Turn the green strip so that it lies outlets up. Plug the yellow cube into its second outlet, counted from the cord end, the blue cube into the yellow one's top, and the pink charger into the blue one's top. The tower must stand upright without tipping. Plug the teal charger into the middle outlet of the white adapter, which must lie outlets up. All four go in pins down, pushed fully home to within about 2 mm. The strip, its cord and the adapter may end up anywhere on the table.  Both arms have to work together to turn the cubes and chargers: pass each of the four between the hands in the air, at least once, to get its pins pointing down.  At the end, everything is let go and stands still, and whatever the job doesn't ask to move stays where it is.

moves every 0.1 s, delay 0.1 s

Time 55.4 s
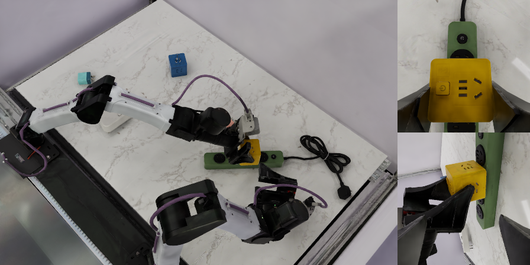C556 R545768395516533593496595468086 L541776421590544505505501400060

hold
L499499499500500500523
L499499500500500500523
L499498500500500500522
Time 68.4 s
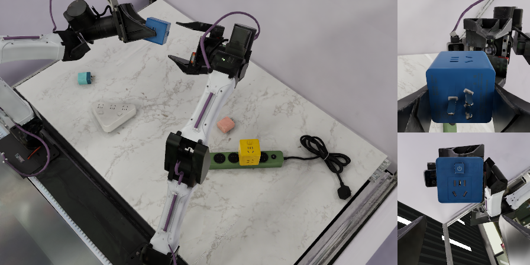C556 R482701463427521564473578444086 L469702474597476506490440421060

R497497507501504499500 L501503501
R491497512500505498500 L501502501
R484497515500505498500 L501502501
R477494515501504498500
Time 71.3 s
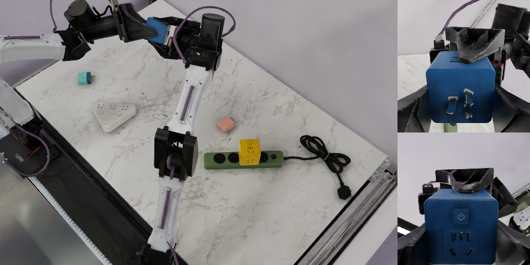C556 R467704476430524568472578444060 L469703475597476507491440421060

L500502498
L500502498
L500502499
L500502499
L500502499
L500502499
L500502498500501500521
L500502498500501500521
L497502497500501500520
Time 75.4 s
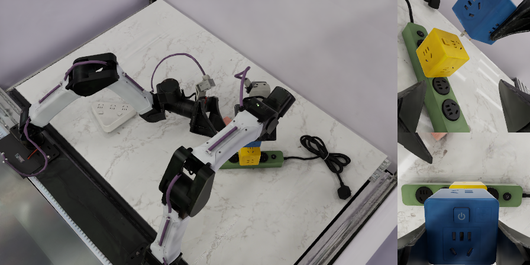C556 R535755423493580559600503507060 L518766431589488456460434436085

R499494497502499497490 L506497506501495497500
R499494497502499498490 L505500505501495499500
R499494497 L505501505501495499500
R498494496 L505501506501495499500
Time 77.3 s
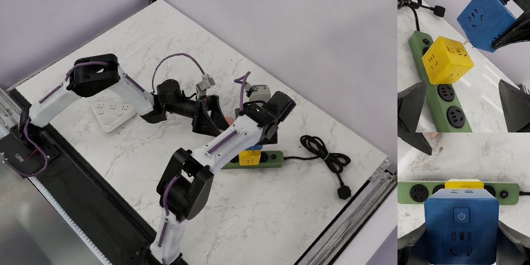C556 R537756421495579561600501507060 L520766433591486461461436433085

R501503500
R500503500502499501490
R499500501
R498498501
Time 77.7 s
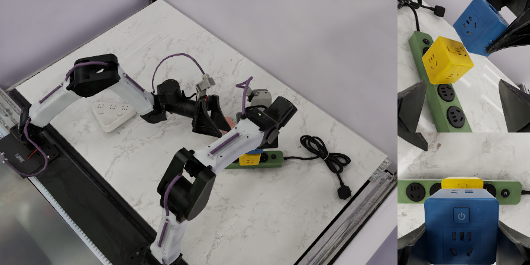C556 R537759420495579561600501507060 L520766433591486461461436433085

R497499502
R497498501
R498496502
R498495502
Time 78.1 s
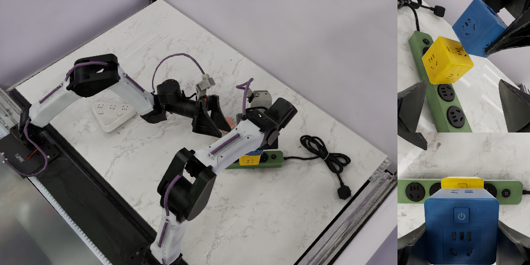C556 R537760420494579561600502507060 L520766433591486461461436433085

R498495502
R498495502
R498496502
R499497501
R499498501
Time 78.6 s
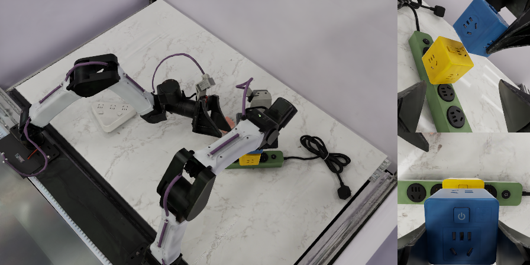C556 R537759420494578562600502508060 L520766433591486461461436433085

hold
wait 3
R500501501500501500490
R499501501
R499501502
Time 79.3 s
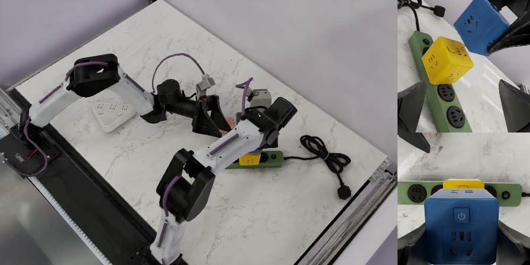C556 R537759421494578562600501508060 L520766433591486461461436433085

R498502501
R499503501
R499504501
R499505501
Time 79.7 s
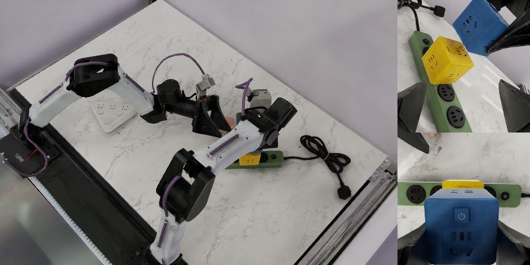C556 R537759421494578563600501508060 L520766433591486461461436433085

R499505501
R498506501
R498506500
R498505500
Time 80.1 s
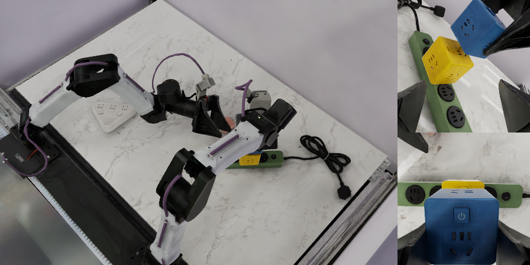C556 R537760421494578563600501508060 L520766433591486461461436433085

R498504500
R498504500498502501490
R498504500498502502490
R498504500498502502490
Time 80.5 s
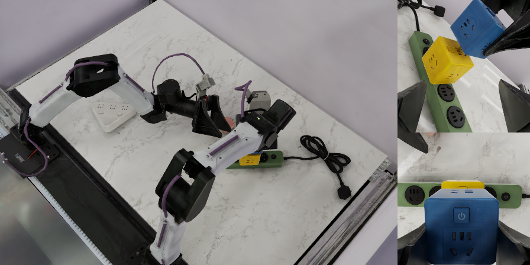C556 R537760421495577563600500508060 L520766433591486461461436433085

R498504500
R498504500
R499504500
R500504499
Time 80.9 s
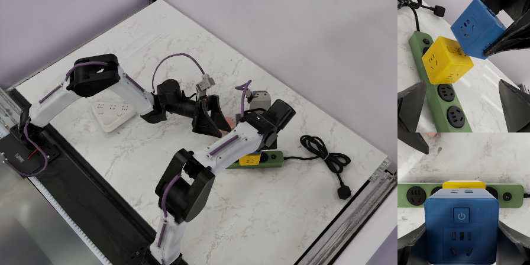C556 R537760421495577563600502507060 L520766433591486461461436433085

R500504499
R500504499
R500504499
R500504499
R500504499
R500504499
R500503499
R499501499
R499498499
R499493499500500501490
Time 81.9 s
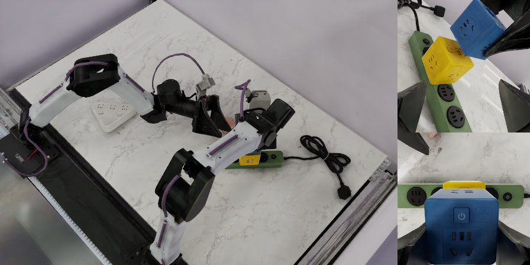C556 R537760421495577563600501506060 L520766433591486461461436433085

R499488500
R500485501502500501490
R501481503504500500490
R502483504504500499490
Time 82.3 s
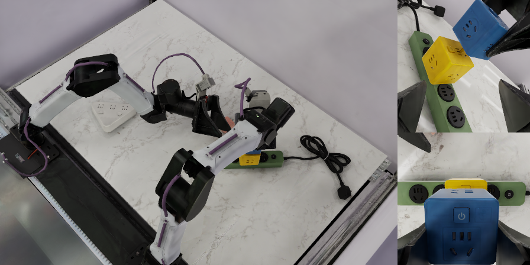C556 R536760420494579562600502506060 L520766433591486461461436433085

R502485504504500499490
R502486504504500499490
R502487503504500499490
R502489503503500499490
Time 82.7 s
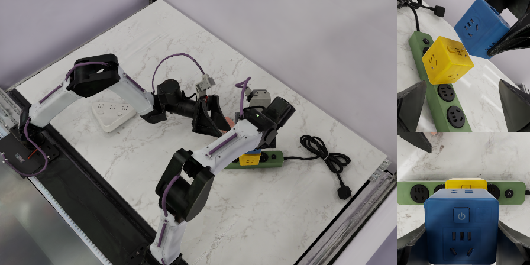C556 R536759420494579561600503505060 L520766433591486461461436433085

R502489503
R502490502502500499490
R502491503
R502491503
R502491504502500499490
R502491504
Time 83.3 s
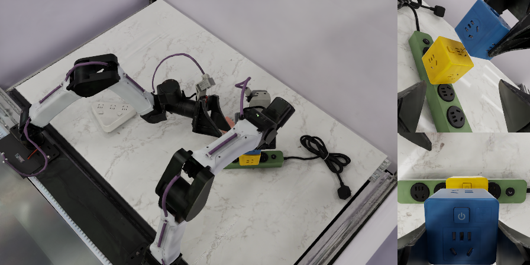C556 R536760420494579560600503505060 L520766433591486461461436433085

R502491504
R503491504503500499490
R503491504503500499490
R502492504503500499490
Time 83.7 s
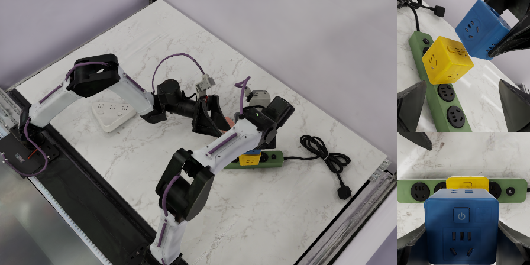C556 R536759420495580560600503505060 L520766433591486461461436433085

R502493503
R501496502
R500496502
R500497501
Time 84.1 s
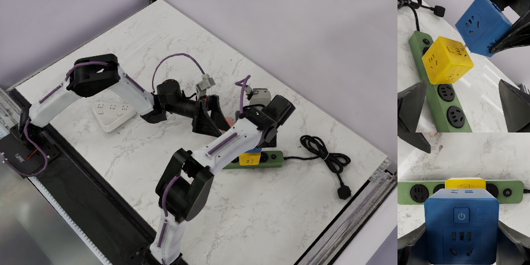C556 R536758421495579561600502505060 L520766433591486461461436433085

R500497501
R500498501
R500498501
R500498501
R501498501
R501498501
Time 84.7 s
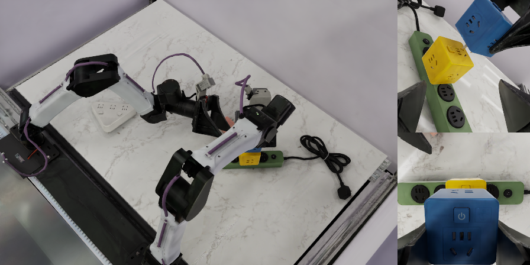C556 R536758421495579561600503505060 L520766433591486461461436433085

R501498500
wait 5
R500500500
hold
R501501500
R501502500499500499490
R500504500
R500505500
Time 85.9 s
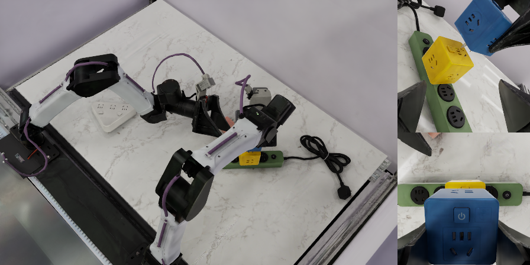C556 R536758421495578562600502505060 L520766433591486461461436433085

R501507499
R500509498
R499511498
R499513497
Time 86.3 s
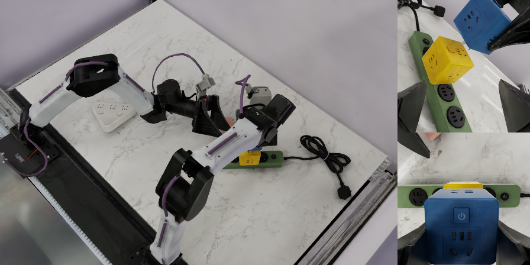C556 R537757422496578563600501505060 L520766433591486461461436433085

R498513496
R498512496
R498511496
R498510496
